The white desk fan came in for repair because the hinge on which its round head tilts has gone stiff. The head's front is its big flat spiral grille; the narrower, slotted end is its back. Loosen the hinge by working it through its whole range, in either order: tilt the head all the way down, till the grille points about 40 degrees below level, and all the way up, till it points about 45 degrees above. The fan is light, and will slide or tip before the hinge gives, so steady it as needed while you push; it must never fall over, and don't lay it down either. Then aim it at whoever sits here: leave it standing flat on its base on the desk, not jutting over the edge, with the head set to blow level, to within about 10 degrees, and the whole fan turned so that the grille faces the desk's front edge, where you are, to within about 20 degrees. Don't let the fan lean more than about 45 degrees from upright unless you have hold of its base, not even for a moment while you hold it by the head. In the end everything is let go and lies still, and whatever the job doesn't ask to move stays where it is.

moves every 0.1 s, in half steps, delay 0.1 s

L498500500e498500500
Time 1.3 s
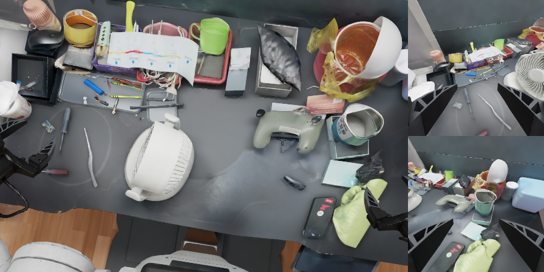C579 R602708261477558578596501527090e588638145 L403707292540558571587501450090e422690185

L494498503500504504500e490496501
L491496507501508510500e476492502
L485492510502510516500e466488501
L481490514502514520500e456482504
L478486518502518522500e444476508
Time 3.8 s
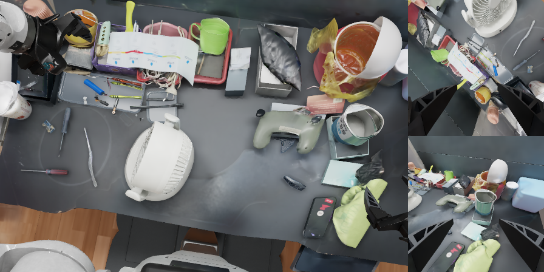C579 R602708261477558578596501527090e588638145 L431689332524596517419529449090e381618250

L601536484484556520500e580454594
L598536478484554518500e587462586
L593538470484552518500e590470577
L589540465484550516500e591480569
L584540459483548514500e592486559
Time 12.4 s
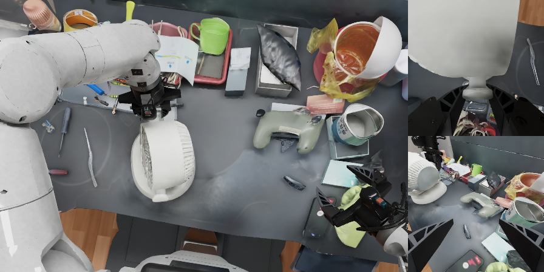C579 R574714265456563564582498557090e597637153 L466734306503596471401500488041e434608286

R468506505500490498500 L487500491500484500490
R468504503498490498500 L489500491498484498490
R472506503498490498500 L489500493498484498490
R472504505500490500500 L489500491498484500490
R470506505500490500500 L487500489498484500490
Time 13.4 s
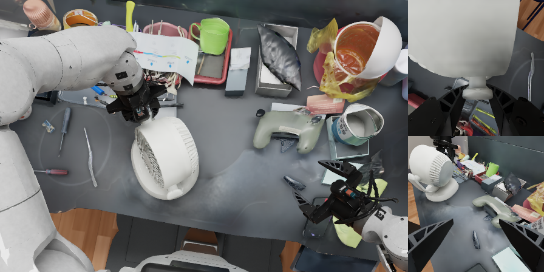C579 R560717266448566555572498570090e605637162 L460734305511596473408500461041e428605284

R470506503498490500500 L491500487500484498490
R470506505500490498500 L493500487498484498490
R472506505500490498500 L493500489498484498490
R470504501498490500500 L493500487498484498490
R470504503498490498500 L494500484498484498490
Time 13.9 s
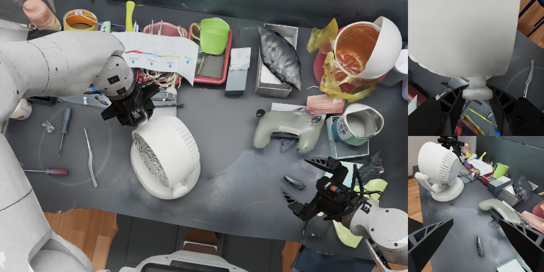C579 R552719267444567549565498576090e609637170 L457734303515596476414500448041e423604282

R470506503500490498500 L494500484498484498490
R468506503500490500500 L495500486498482498490
R472506503498490500500 L495500486498484498490
R472504503498490498500 L494500484500484498490
R472506503500490498500 L494500484500484498490
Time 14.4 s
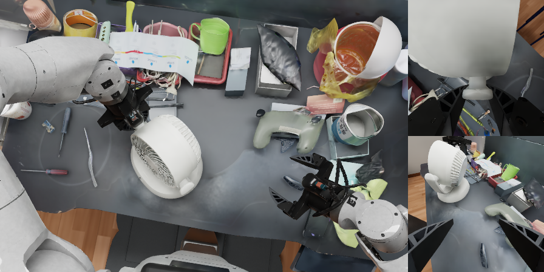C579 R545720268441568544559498581090e612637177 L455734301518596478422500438041e420603281

R468506503500490498500 L494498484498484498490
R470506503498490498500 L494498484498484498490
R472504503498490500500 L496500484500484498490
R472506503498490500500 L498500484500484498490
R472506503500490498500 L498500484498484498490
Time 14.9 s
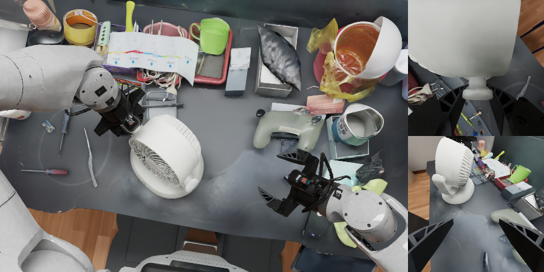C579 R538722269439569539552498585090e616636188 L453734298520596481431500428041e416602278

R470506503500490498500 L498500484498484498490
R470506503498490498500 L496500482498482498490
R474506503498490498500 L498498482500484498490
R474506503500490498500 L498500484500484498490
R472506503500490498500 L500500482498484498490
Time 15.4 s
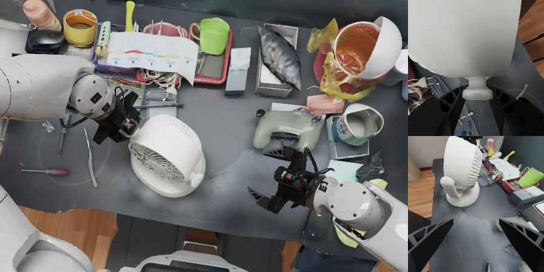C579 R531723270437570533544498590090e617634200 L452734295523596484442500419041e412601276

R470508501498490498500 L500500482498484498490
R470508501498490498500 L500500482500484498490
R474506503498490498500 L498500482500484498490
R474506503498490500500 L500498482498484498490
R474506505500492500500 L500500482498484498490
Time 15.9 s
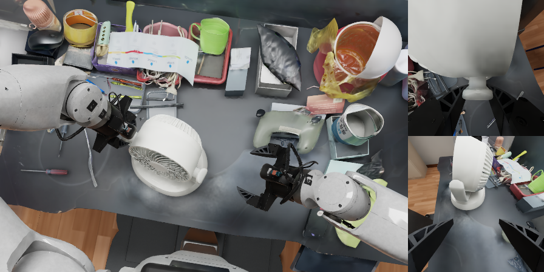C579 R524725270435571526537499593090e617633213 L450734292525596487453500411041e408600273

R476506502500492498500 L502500484500486498490
R478504502500492498500 L502500484500488498490
R480504502500494498500 L503498486498488498490
R482504502498494498500 L503500486498488498490
R486504501 L503500490500492498490
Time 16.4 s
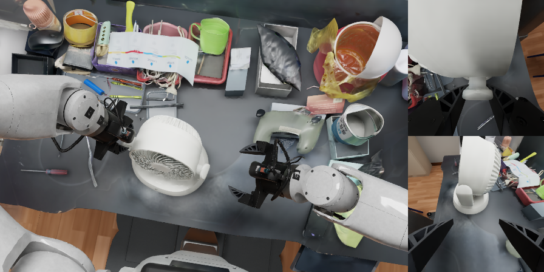C579 R519726271434572522531499595090e615632222 L450734289526596490464500407041e405600271

R488504503500496500500 L503500490500494498490
R488504501500496500500 L503500490500492498490
R488502501500496500500 L505500489500492498490
R488502501500496500500 L505500489498492498490
R490502503 L505500489498494498490
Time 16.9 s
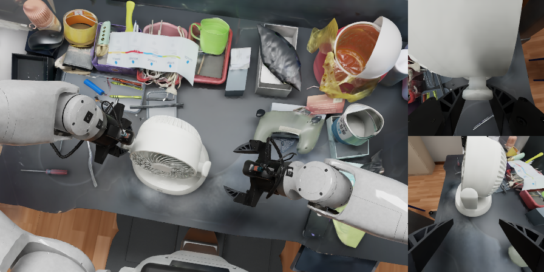C579 R516726271434572519527499596090e614632227 L450734288527596492469500405041e404599270

R490502503500496500500 L503500492500494498490
R490502501 L503500492500494498490
R492502501498496498500 L505500491500494498490
R492502501 L505500491
R492502503 L505500491498494498490
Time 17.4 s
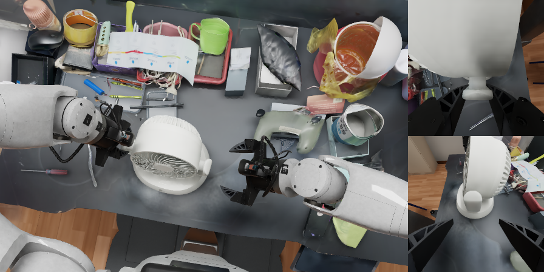C579 R513727271434573517524500597090e612633230 L450734287527596493473501404041e402599269

R492502501500498500500 L503500492498494498490
R492502501 L503500492500494498490
R492502501500496500500 L503500490
R492502501 L505500491500494498490
R490502501 L505500491498494498490
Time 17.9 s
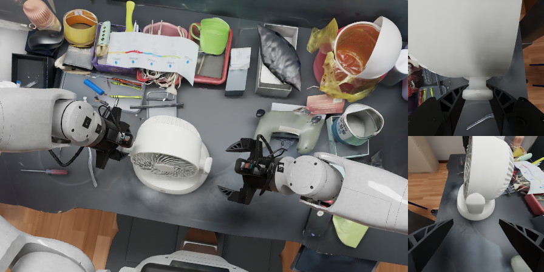C579 R512727272433573515522500597090e611633233 L449734286528596494477501403041e401599268

R492502501 L505500491
L503500494
L503500494
L503500494
L503500494
L504500496
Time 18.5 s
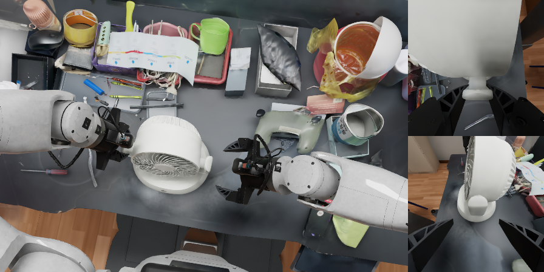C579 R510727272433573515522500598090e610633234 L449734285528596494479500402041e401600267

L504500498
hold
hold
R492508503500498500472 L502500500500500500523
R484518504500498500472 L502500500500500500523
R480520504500500500484 L500500500500500500519
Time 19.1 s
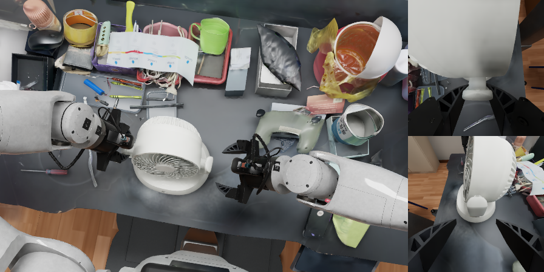C579 R510729272433573515521500598071e610634235 L450734285528596494479500402051e401600267

R480520502
R486512501
R486514501
R482518504
R478520502
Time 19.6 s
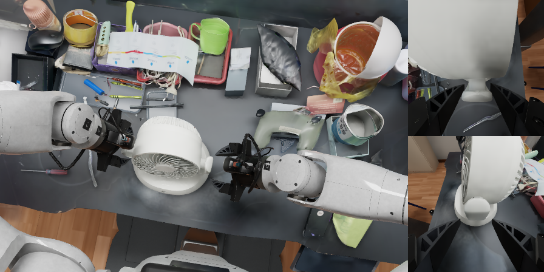C579 R506733273434573515522500598062e607637241 L450734285529596494479500402062e401600267

R478520504
R486512503
R490508501 L498488502
R490510501 L498476502500498498500
R488512501 L500468502502498496500
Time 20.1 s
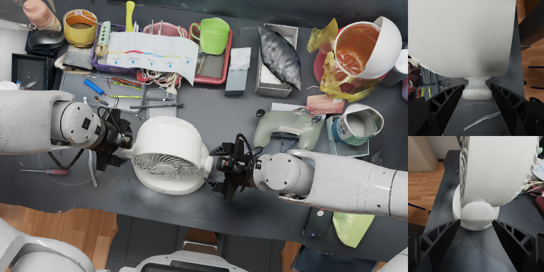C579 R502737274434573515522500598062e603640245 L450733285528596494480499402062e401599267

R488512503 L500468502502498496500
R488510503 L500468502500498496500
R488510501 L500468502500498496500
R488510501 L500468502502498496500
R490508501 L502474502
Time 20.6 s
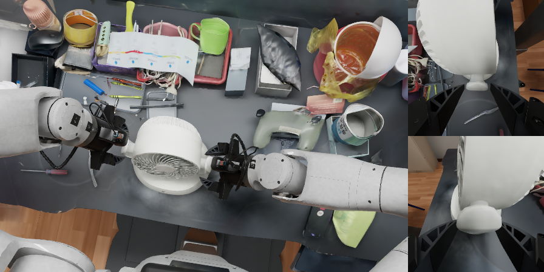C579 R499740274434573515522500598062e601642248 L449725285531595494482500402062e398594261

R492506501500500500494 L502474502500498496500
R494506501500500500494 L504470502500498496500
R494506501 L504468504500496496500
R494506503 L504468502499498494500
R492506503 L502468502
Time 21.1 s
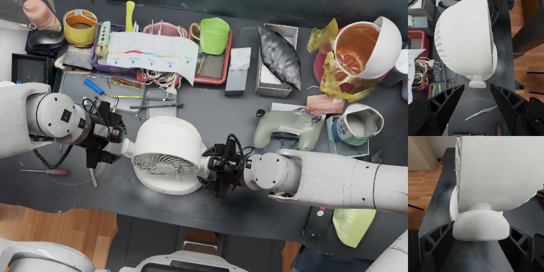C579 R498742275434573515522500598057e599644249 L449718285534594494484500401062e397590256

R492506501 L502468504502498496500
R494504501 L504470504502496496500
R496502500500500500460 L508472503500496496460
R498500500500500500460 L517474504499498494460
R498500500500500502460 L519474506499498494460
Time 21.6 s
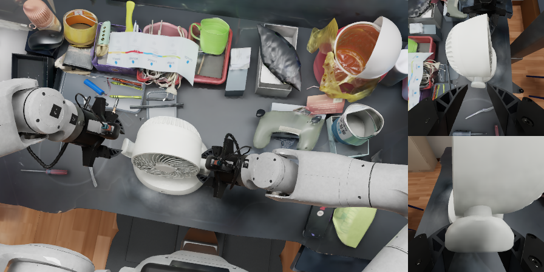C579 R496743275434573515522500598042e598645250 L450711286538592495487500401039e396587250

R500500500500498502460 L521474504499498494472
R500500498500498500460 L521474506501496494485
R500500500500500500460 L519476504501496494500
L521482504
L527486505499498494500
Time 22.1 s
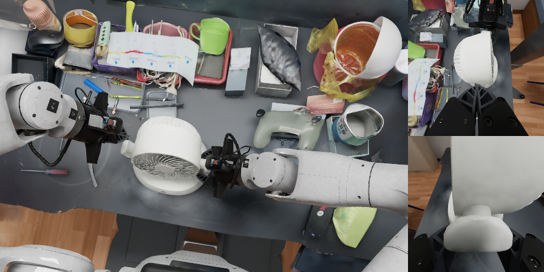C579 R496743275433573515521500598041e598645250 L455705288543590497490501400000e396585248

L531488505499498494500
L529490505497496494500
L529490505499496494500
L527490505499496494500
L526492503499498494500
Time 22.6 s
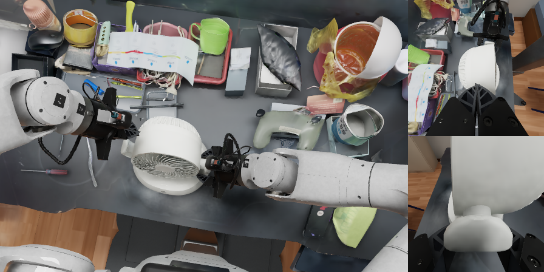C579 R496743275433573515521500598041e598645250 L462702289547588498493501400000e396586249

L518494502
L516496502500498496500
L518494502
L520494502498498496500
L518496502498498496500
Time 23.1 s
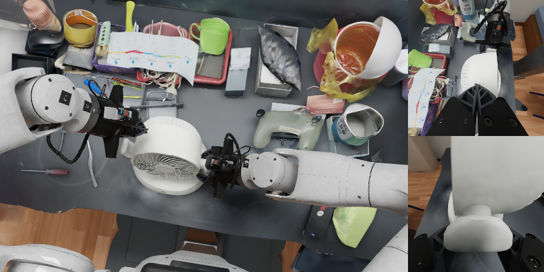C579 R496743275433573515521500598041e598645250 L467701290551586498495501400000e396587250

L514498503
L514496503500498498500
L512496503
L510498503500498498500
L510498501
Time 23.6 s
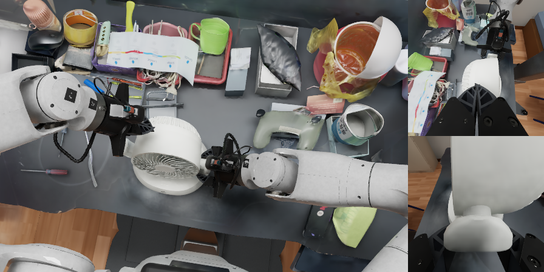C579 R496743275433573515521500598041e598645250 L470700291552585499497500400000e396587251

L510498501500500498500
L510498501
L510498501500500498500
L508498501500498498500
L508498503
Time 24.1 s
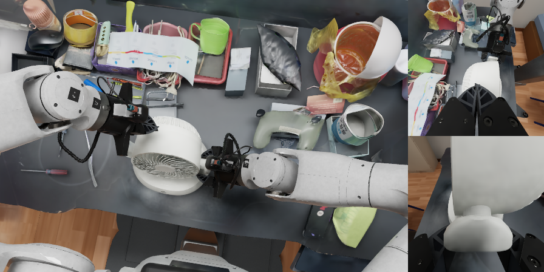C579 R496743275433573515521500598041e598645250 L472699291554584499498500400000e396588252

L508498501500500498500
L508498501
L508496503500498498500
L510496503
L508498501
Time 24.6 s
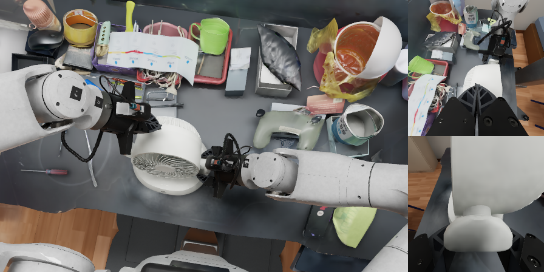C579 R496743275433573515521500598041e598645250 L474699292555583500499500400000e396588252

L506500499
hold
hold
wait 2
L506510499500500498500
L512522499
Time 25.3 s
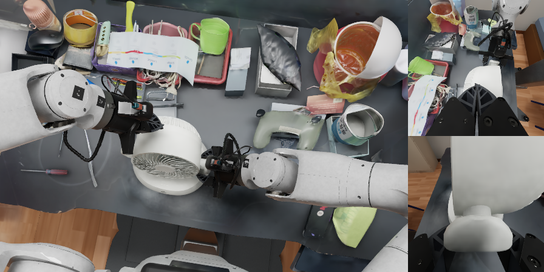C579 R496743275433573515521500598041e598645250 L475699292555583500499500400000e397588254

L512528497
L512528497
L512528499
L508518497
L502512496
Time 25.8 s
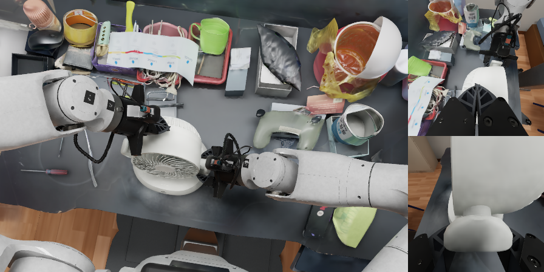C579 R496743275433573515521500598041e598645250 L478705292556583500500500400000e399591259

L500508498
L500510498
L500508498
L500508498
L500510498
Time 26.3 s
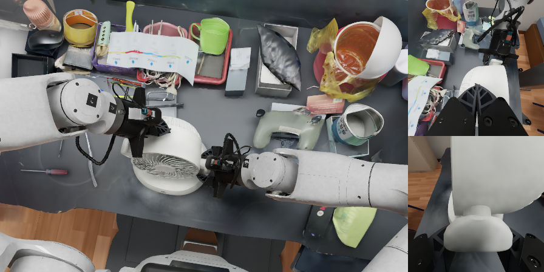C579 R496743275433573515521500598041e598645250 L478707291556583500500500400000e399592260

L500512504
L501510512
L501512512
L501514512
L501518508
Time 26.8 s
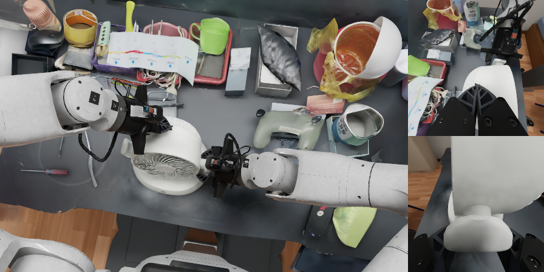C579 R496743275433573515521500598041e598645250 L480709294557582500499501400000e400594263

L499520506
L496522504
L496522504
L496524502
L494524501
